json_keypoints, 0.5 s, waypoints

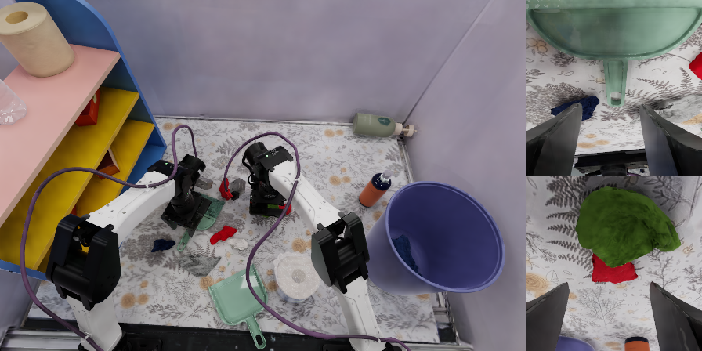R 400 -88 59, 0 5 -100, 100 -1 0, 74. L 320 187 50, -4 2 -100, -35 -94 -1, 51. Camera 48 -37 864, 49 0 -87, 2 -100 2
{"right": {"points": [399.6, -93.5, 179.1, 352.7, -87.6, 59.1, 446.8, -88.4, 59.3]}, "left": {"points": [323.8, 184.6, 169.8, 307.4, 153.6, 49.7, 331.8, 220.0, 50.1]}}

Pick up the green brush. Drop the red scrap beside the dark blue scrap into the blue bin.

{"right": {"points": [402.1, -111.3, 126.4, 351.9, -112.8, 7.5, 446.2, -102.2, 5.5]}, "left": {"points": [320.4, 183.0, 131.5, 302.4, 152.5, 11.7, 326.4, 218.0, 11.7]}}
